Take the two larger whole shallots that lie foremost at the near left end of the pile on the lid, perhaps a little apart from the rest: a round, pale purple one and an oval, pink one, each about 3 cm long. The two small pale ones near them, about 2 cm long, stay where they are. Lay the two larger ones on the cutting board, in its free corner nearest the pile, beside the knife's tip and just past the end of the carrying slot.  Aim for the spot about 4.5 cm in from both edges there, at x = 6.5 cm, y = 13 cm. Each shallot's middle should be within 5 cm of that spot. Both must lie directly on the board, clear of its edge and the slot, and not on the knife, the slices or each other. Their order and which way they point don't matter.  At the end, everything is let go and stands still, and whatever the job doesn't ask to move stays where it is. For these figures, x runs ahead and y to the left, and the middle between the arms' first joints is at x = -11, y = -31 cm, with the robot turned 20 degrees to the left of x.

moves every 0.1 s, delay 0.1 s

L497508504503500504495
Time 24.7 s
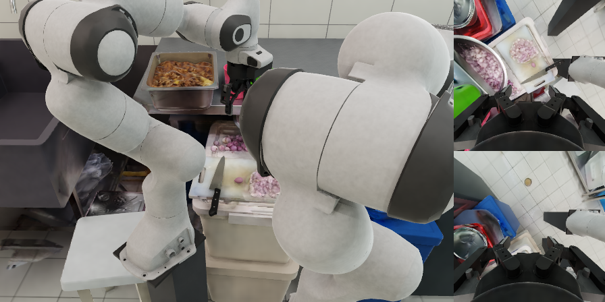C537 R601636413500600497440498420085e529549322 L509637485497600500439498421085e439548392

L493517508507501508495
L488530515512501514487
L485542518515501518492
L483550520516502520485
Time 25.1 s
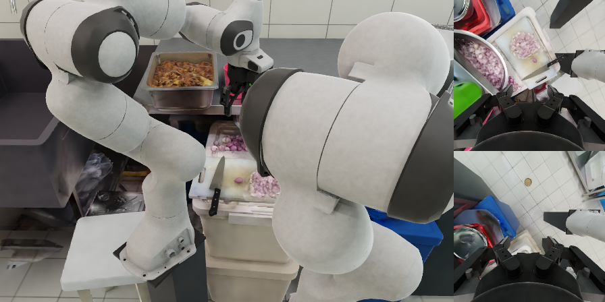C537 R601636413500600497440498420085e529549322 L507639488491599508438500421076e441548392

L482553521516503521492
L482554522516505520485
L483553523515507519492
L483553523514510516486
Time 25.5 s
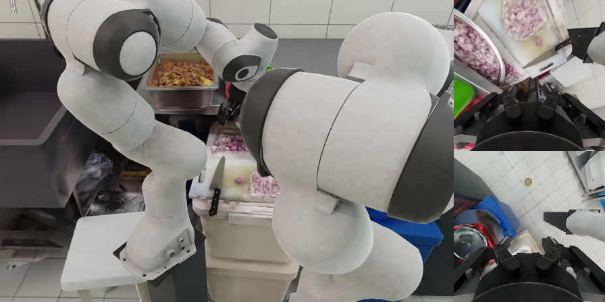C537 R601636413500600497440498420085e529549322 L502652494472592527434502424060e450546394

L483553522514512515493
L484552521512516512487
L485551519511518511494
L487548516508520508490
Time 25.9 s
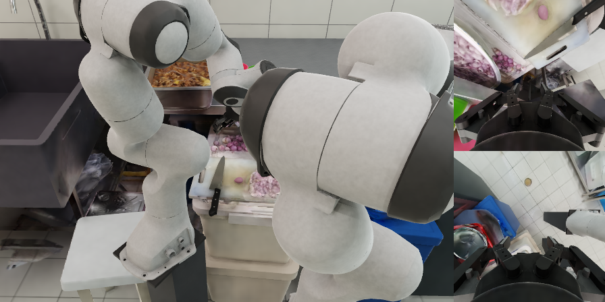C537 R601636413500600497440498420085e529549322 L496665503463579548424503436047e461543401

L488546514505521506495
L491542512503522504493
L492538511501523502500
L495535510499523501491
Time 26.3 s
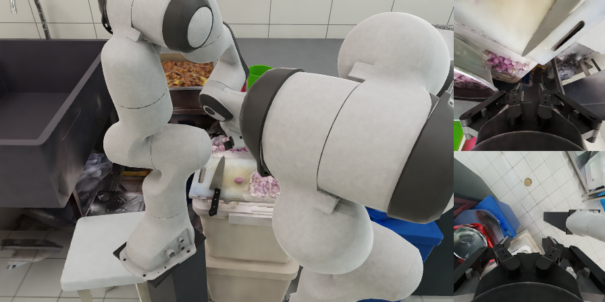C537 R601636413500600497440498420085e529549322 L492675509470571564410502457038e469542412

L497532511499524500493
L498531513498524499494
L498531513498525499500
L497529511497521499500
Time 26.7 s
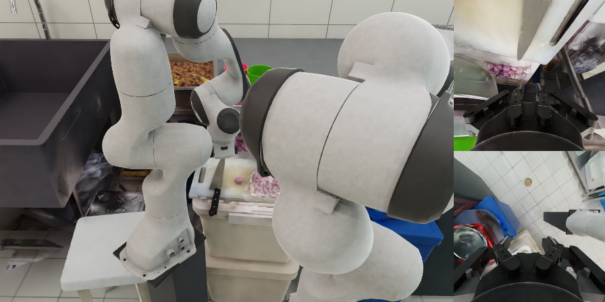C537 R601636413500600497440498420085e529549322 L489682512488568573401500483030e469542423

L498527510497517499500
L499522509497512500500
L500518508498509499500
L501514506499505499500
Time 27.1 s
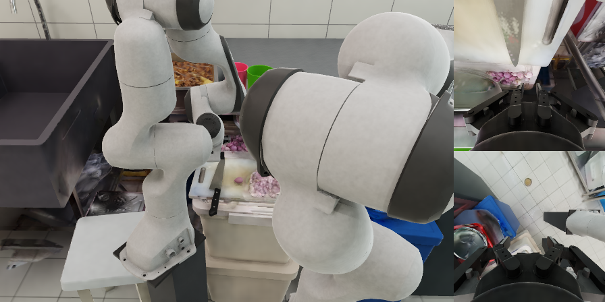C537 R601636413500600497440498420085e529549322 L488688514501569573400499502030e467542432

L501511504
L501509503
L501508502
L501507502
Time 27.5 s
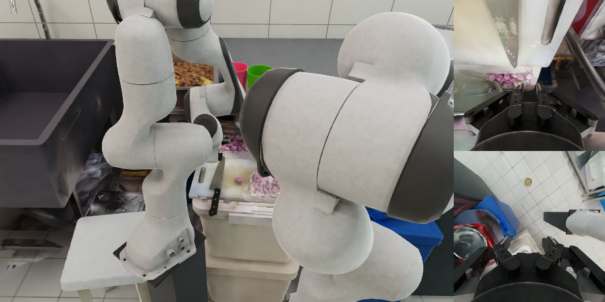C537 R601636413500600497440498420085e529549322 L488689515503569572400499505030e467543435

L501507502
L500506501
L500504501
L499502501
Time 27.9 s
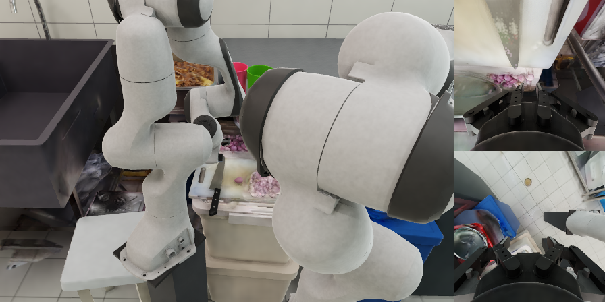C537 R601636413500600497440498420085e529549322 L489690515504569572400500505030e467543437

hold
L499498500
L500498500
L500498499
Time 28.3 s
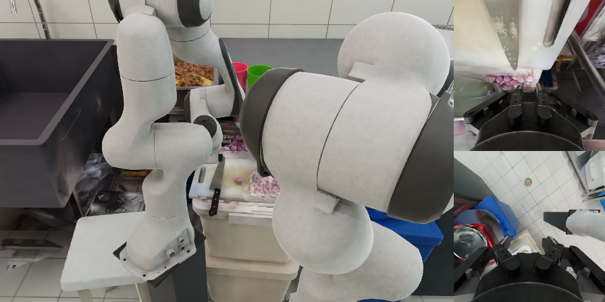C537 R601636413500600497440498420085e529549322 L488691516504570572400500505030e467544439

L500498499
L500498499
L500498499
L500498499
L500498499
L500505503
L500513506
L500521508
L501529509
L501531510
L502531511497500500500
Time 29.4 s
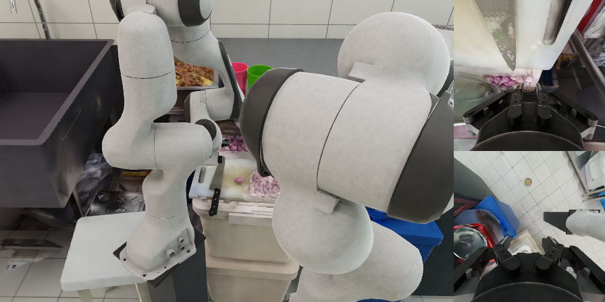C537 R601636413500600497440498420085e529549322 L488694518504568574400500505030e466545443

L502525513497500500500
L502519515
L501514516
L500510516
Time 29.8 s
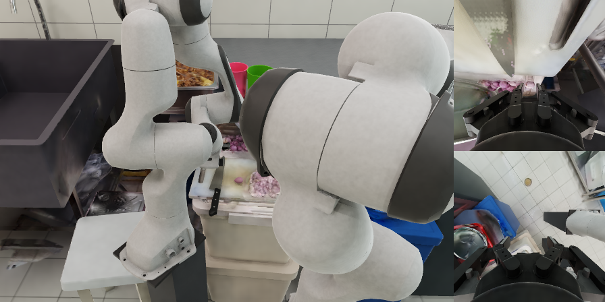C537 R601636413500600497440498420085e529549322 L489699521504569573400501505030e466548452

L499509515
L499509513
L499509509498501502500
L499509507498501502500
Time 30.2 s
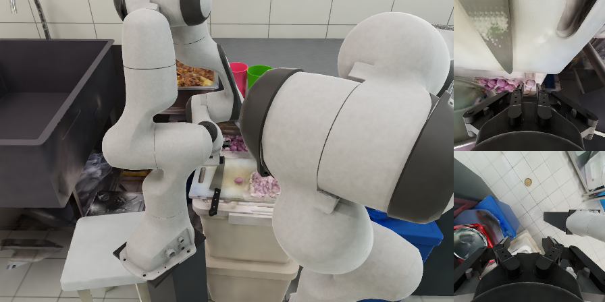C537 R601636413500600497440498420085e529549322 L489699525504568573400502504030e465549455

L499509504498502502500
L498508503498502502500
L498508502498501502500
L498508502498501502500
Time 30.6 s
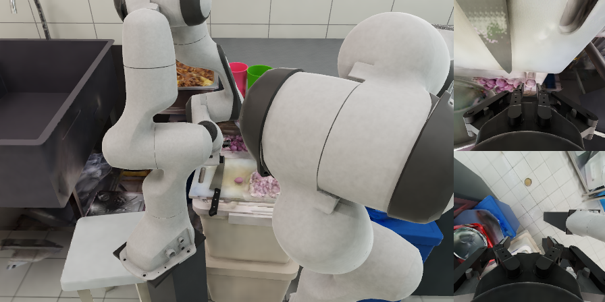C537 R601636413500600497440498420085e529549322 L489700525505568573400502504030e465549456

L499507502498501502500
L499507502498501502500
L499507501498501502500
L499506501
L499504500
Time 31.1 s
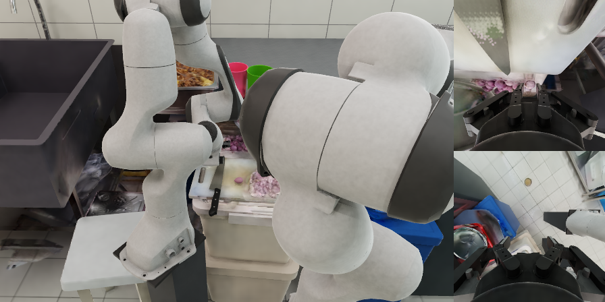C537 R601636413500600497440498420085e529549322 L489701526504569573400501505030e465550457

hold
hold
L501498499
L501497499
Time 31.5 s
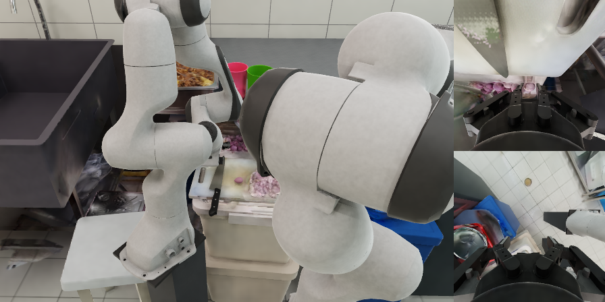C537 R601636413500600497440498420085e529549322 L489702526504569572400500505030e464551459

L500497499
L500497499
L500497500
L500497500
L500497500
L500497500500500500470
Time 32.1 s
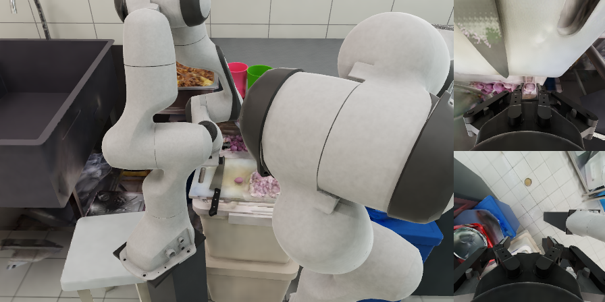C537 R601636413500600497440498420085e529549322 L489702526504570572400500506030e464551459

L500497500500500500470
L500497500500500500471
L500497500501500500475
L500497500501500500475
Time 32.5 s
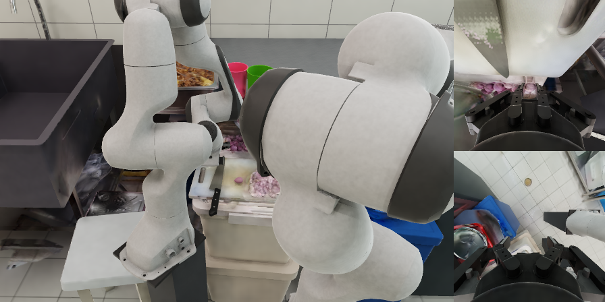C537 R601636413500600497440498420085e529549322 L489702526504570571400500506025e464551458

L500497500501500500475
L500498499
L500499499
L500499498
L500500498
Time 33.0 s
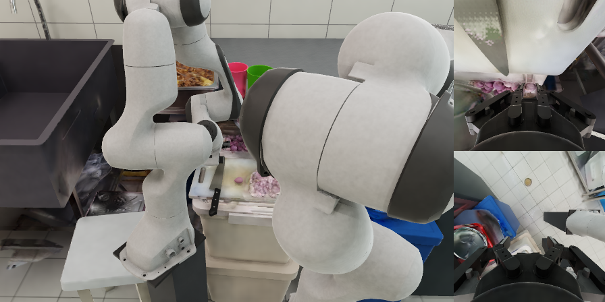C537 R601636413500600497440498420085e529549322 L489702526504570572400500506025e464551458

L500500497
L500500497
L500500498
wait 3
L500489498
L499480495
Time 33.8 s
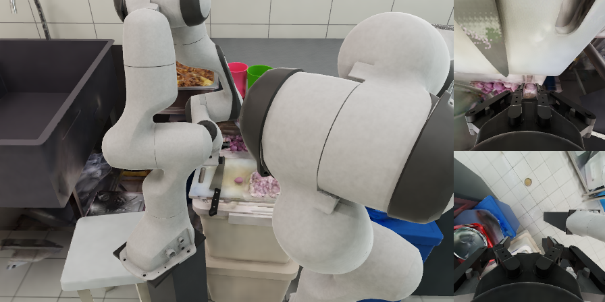C537 R601636413500600497440498420085e529549322 L489702526504570572400500506025e465550457

L494473482
L490468471
L484475457
L481482449
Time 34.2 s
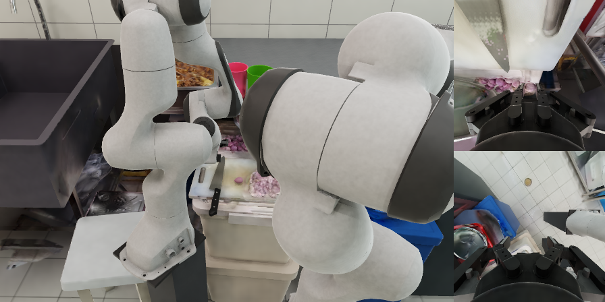C537 R601636413500600497440498420085e529549322 L487696522504570571400499506025e465547449

L484495454
L489505463
L497510479
L503514490
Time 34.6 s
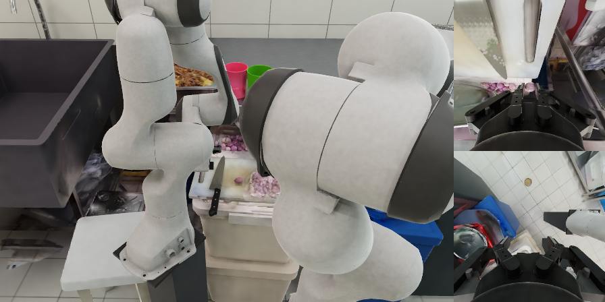C537 R601636413500600497440498420085e529549322 L480694508502570571400498504025e466543437

L507513497500501497490
L509512500499501497490
L510512501499501497490
L510512501499501497490
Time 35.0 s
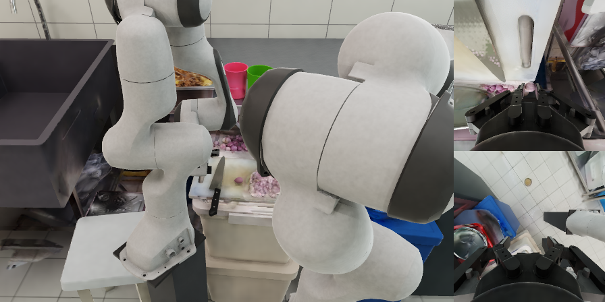C537 R601636413500600497440498420085e529549322 L479695506501569572400497504025e466543437

L510511501499501497490
L510511501499501497490
L510511501499501497490
L509511500498501497490
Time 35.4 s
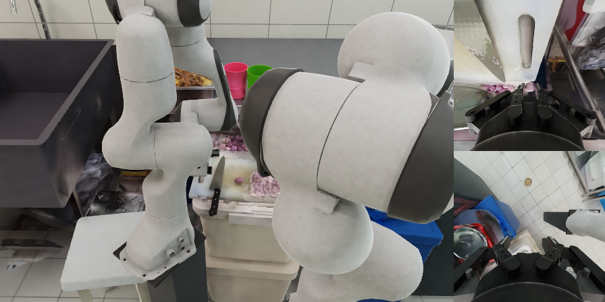C537 R601636413500600497440498420085e529549322 L479696506501568573400497504025e466543438

L507509500498501497490
L505506502
L503502503
L500500503
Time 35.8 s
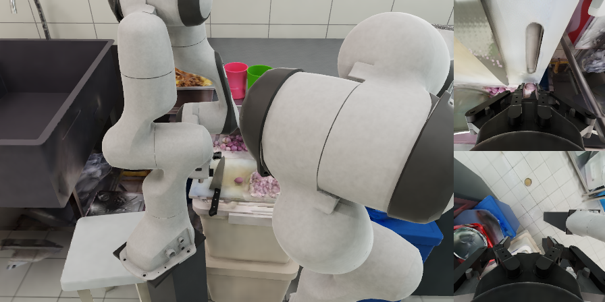C537 R601636413500600497440498420085e529549322 L481698506504569572400500505025e466544442

L499498502
L498498501
L497498500
L497498500
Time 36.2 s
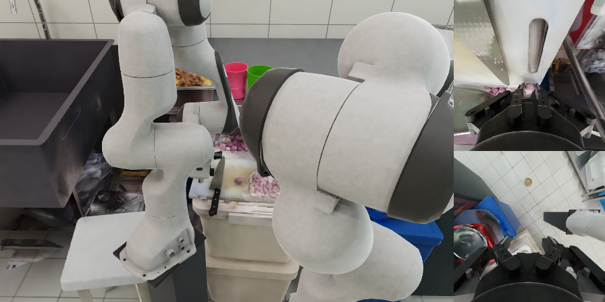C537 R601636413500600497440498420085e529549322 L482699507504569572400501506025e466545443

L497498500
L497498500
L497498500
L497498500
L497498500
L497498500500500501514
L497498500500500501512
L498498499500500501512
L498498499500500501506
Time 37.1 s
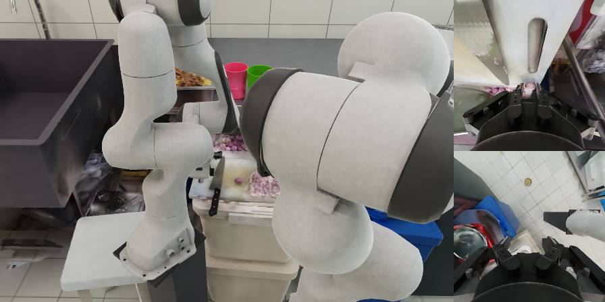C537 R601636413500600497440498420085e529549322 L482699507504569572400501505034e466545443

L498498499
L498498499
L498498499
L499498499
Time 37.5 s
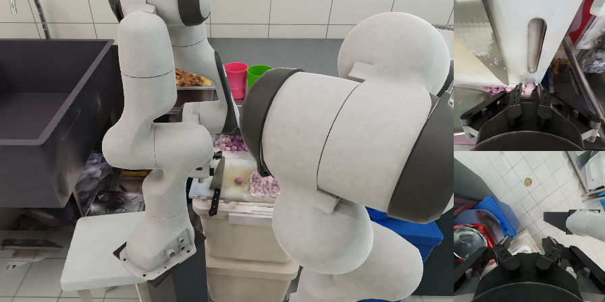C537 R601636413500600497440498420085e529549322 L482698507504570572400501505037e466544443

hold
hold
hold
L499495499
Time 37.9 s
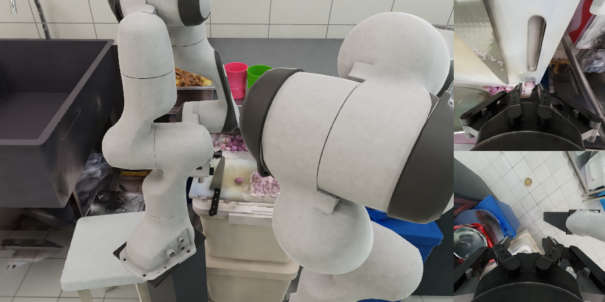C537 R601636413500600497440498420085e529549322 L481698507504570572400501505037e466544442

L499489499
L500481500
L500474501
L506476504
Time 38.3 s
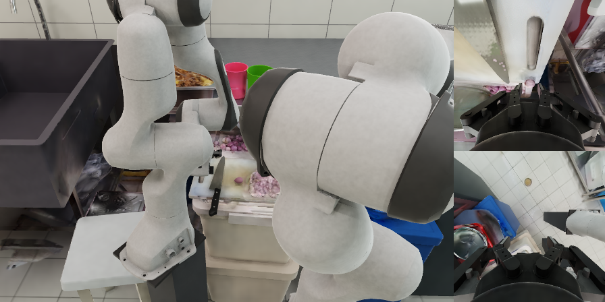C537 R601636413500600497440498420085e529549322 L481696506504571571400500506037e466543438

L513480507
L530489514
L548496520
L551501520
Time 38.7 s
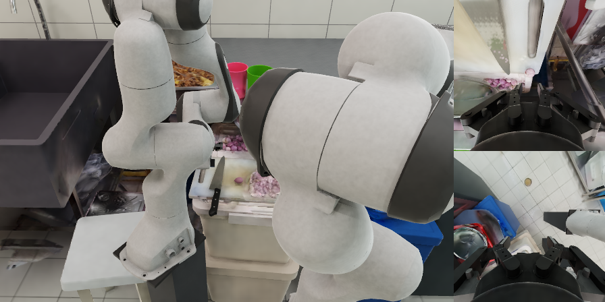C537 R601636413500600497440498420085e529549322 L483690509502569572400498504037e467542431

L547506517498502498500
L532512510497501498500
L521515505496500498500
L515516502496500499500
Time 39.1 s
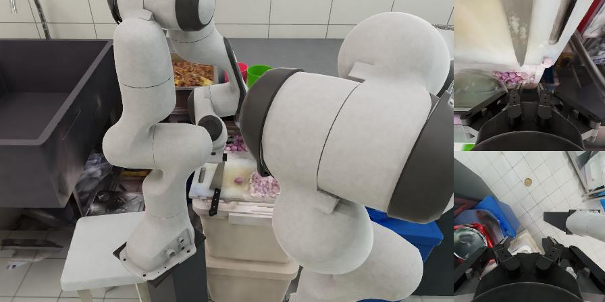C537 R601636413500600497440498420085e529549322 L492687513503567574400499506037e468542431

L513514501497500499500
L512513502
L512512503
L512511502
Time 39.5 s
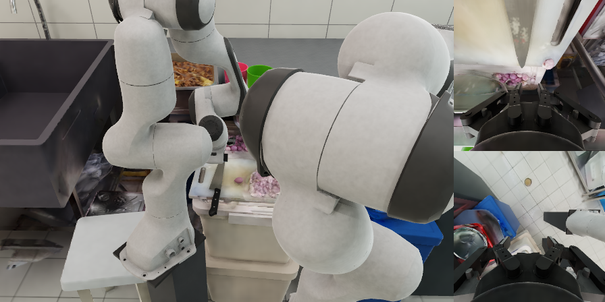C537 R601636413500600497440498420085e529549322 L493688513504568573400499505037e468542433

L509511500
L506509499
L501505499
hold
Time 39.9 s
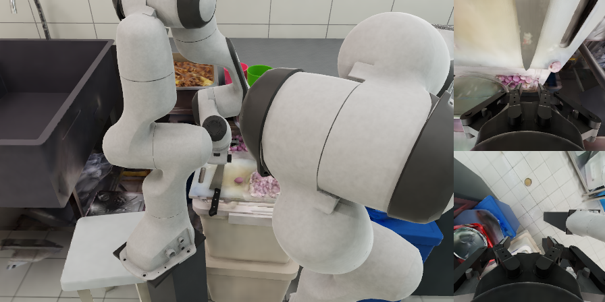C537 R601636413500600497440498420085e529549322 L496691514504570572400500506037e469543438

L498498500
L498496500
L498496500
L498496500
L498496500
L498496500
L498496500
L498496500
L498496500
L498496500
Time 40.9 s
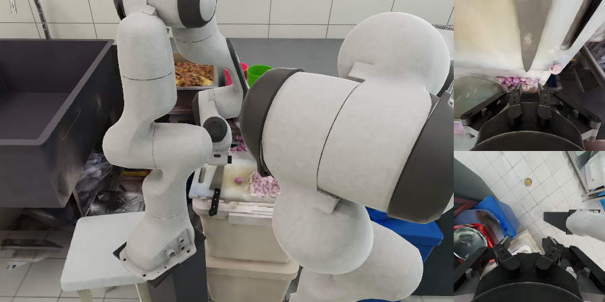C537 R601636413500600497440498420085e529549322 L496691514504570572400500506037e469544439

L498498499
L498499498
L498500497
L498501497
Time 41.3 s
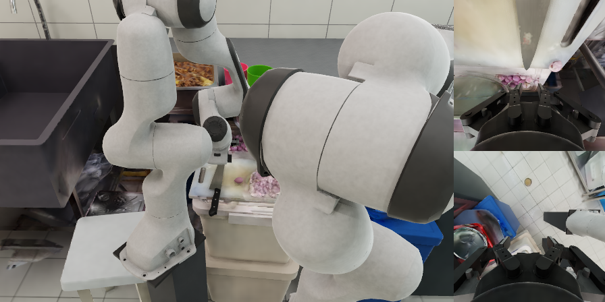C537 R601636413500600497440498420085e529549322 L496690514504569572400500506037e469543438

L499501497
hold
hold
hold
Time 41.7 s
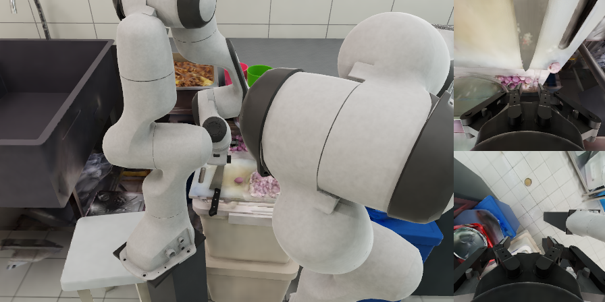C537 R601636413500600497440498420085e529549322 L495691514504569572400500506037e469543438

hold
L502504513501497500500
L504508525502494500500
L505515535503493500500
L506524540502493500500
L506532535499495499500
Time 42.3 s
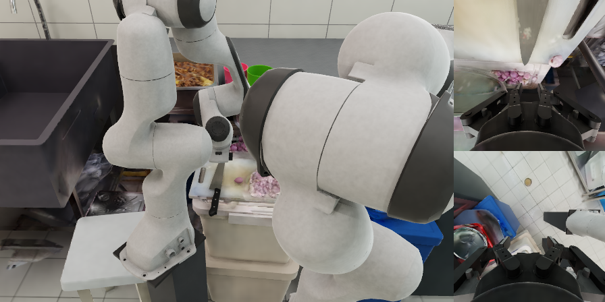C537 R601636413500600497440498420085e529549322 L495689519501566575400500501037e469544440

L504537530497496500500
L501535524496497500500
L500531520497498500500
L498526515497498500500
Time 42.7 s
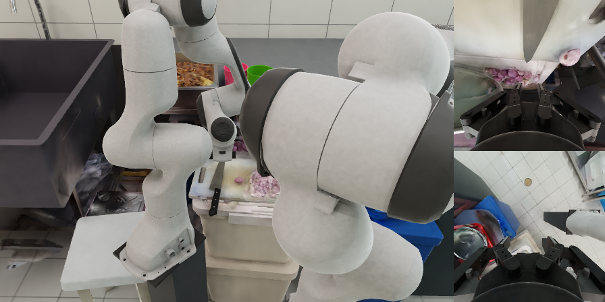C537 R601636413500600497440498420085e529549322 L496693525498566576400500498037e469547449

L496522512
L495519510
L494518510
L495517509
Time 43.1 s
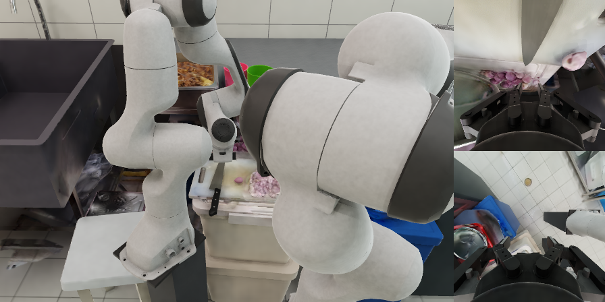C537 R601636413500600497440498420085e529549322 L496696527497566575400500496037e468549453

L496518509
L498517509
L498517509
L499516509
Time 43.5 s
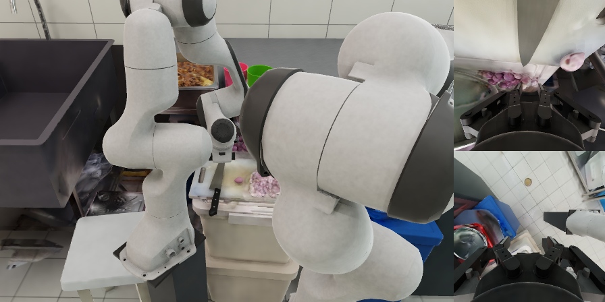C537 R601636413500600497440498420085e529549322 L495697527497566575400500495037e468549454

L499516509
L499516507
L500515502
L500512499
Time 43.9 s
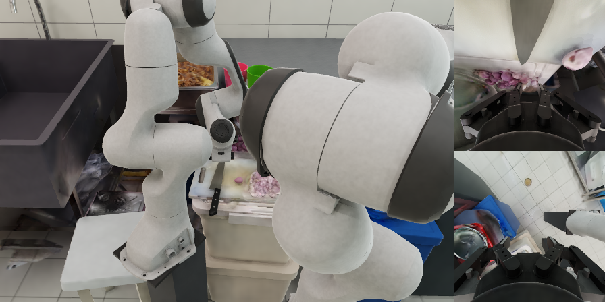C537 R601636413500600497440498420085e529549322 L495698530497566575400500496037e468550456

L499511494
L497508493
L499501496
L501495500
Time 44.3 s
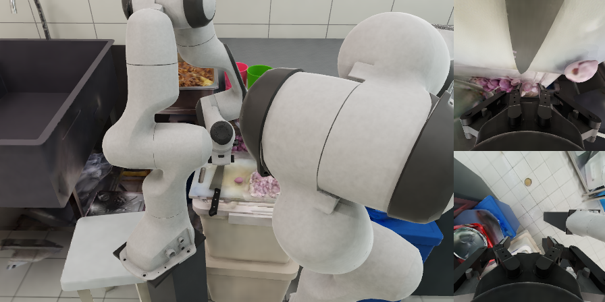C537 R601636413500600497440498420085e529549322 L494702529497568573400500496037e468552460

L502491502
L502491502
L502491502
L502491502
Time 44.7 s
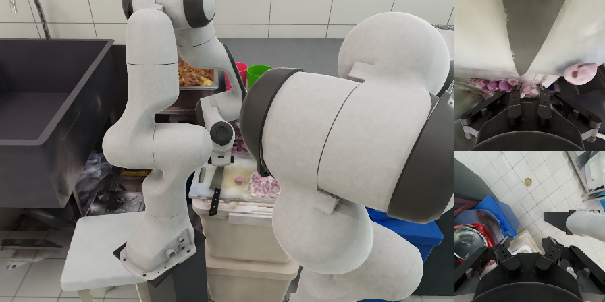C537 R601636413500600497440498420085e529549322 L494703529497568573400500496037e467552461

L501492500
L501494499
L501496497
L501499496
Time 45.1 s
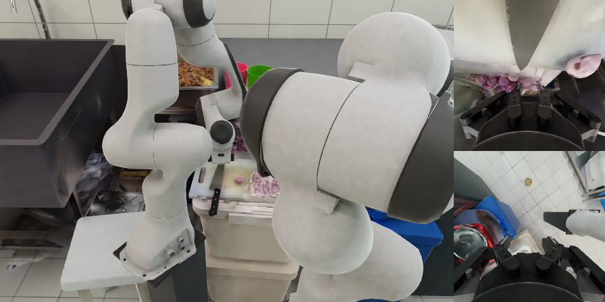C537 R601636413500600497440498420085e529549322 L494701530497567574400500496037e467552460

L501501494
L501501495
L500501496
hold
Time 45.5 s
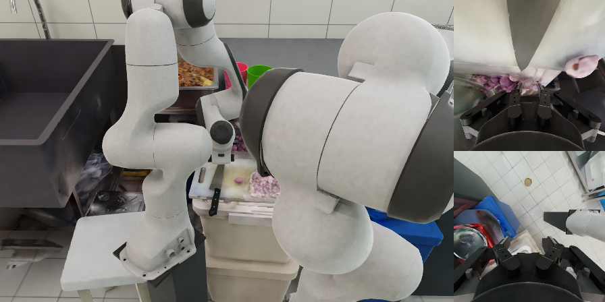C537 R601636413500600497440498420085e529549322 L495701529497567574400500496037e468552459

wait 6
L501502500
L502504500
L502504501500500500463
L501504501500500500463
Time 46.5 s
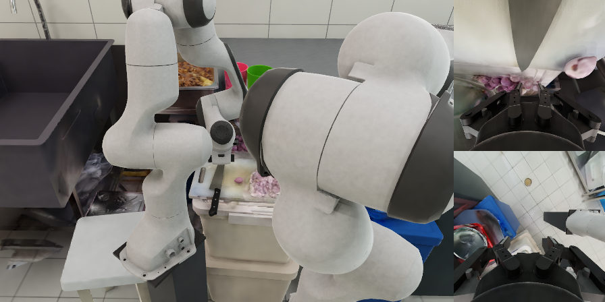C537 R601636413500600497440498420085e529549322 L495701529498567574400500497037e468551459

L500504501500500500464
L500504501500499500479
L500504501500499500479
L500504501500499500479
L500504501
L500504501
L500504501
L500504501
L499504501
L499504501
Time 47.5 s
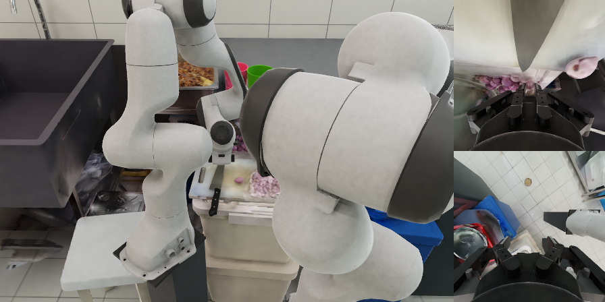C537 R601636413500600497440498420085e529549322 L495701529498567574400500497020e468551459

L499503501
L500503501
L500503501
L500503501
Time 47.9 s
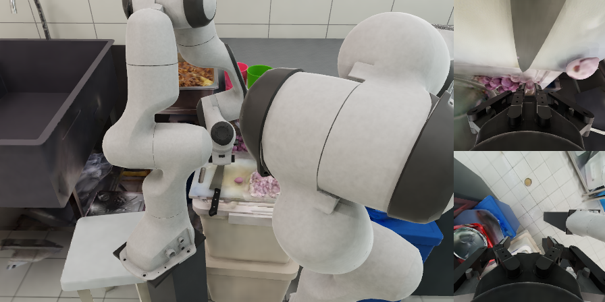C537 R601636413500600497440498420085e529549322 L495701529497567574400500497020e468552459

L500503501
L500503501
L500503501
L500503501
L500503500
L500503500
L500503500
L499490498
L498478495
L495466480500496500490
L491455465500493500490
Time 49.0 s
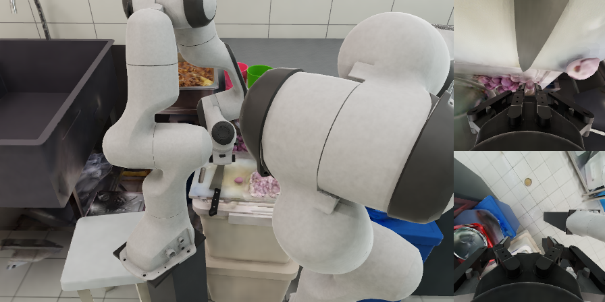C537 R601636413500600497440498420085e529549322 L495701529496567574400501494020e468551458

L487456447501488501490
L485460434503486502490
L482468426504484503490
L479475424505483503490
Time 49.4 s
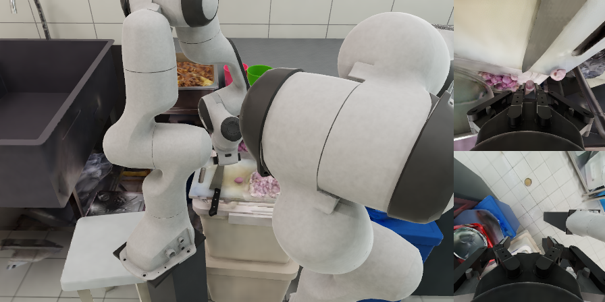C537 R601636413500600497440498420085e529549322 L493696516485571569403502477020e470546447

L479487444506488504490
L482498464506493503490
L486504484505496502490
L490508495504498500490
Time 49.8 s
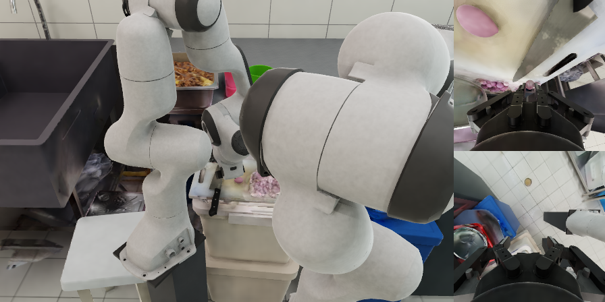C537 R601636413500600497440498420085e529549322 L489695499473569568407499464020e472544436

L494509499
L498509499
L502505501
L504501503
